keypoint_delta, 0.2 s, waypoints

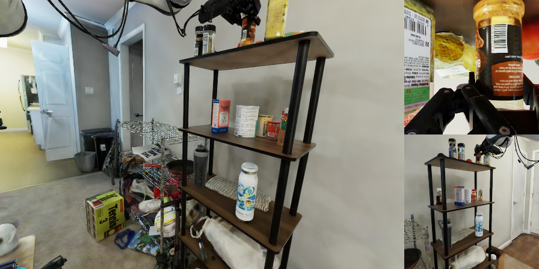R 166 -269 660, 74 40 55, -59 0 81, 53. Camera 167, 1 22 98, 100 -4 0

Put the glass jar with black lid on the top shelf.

R498499500476501532524502467
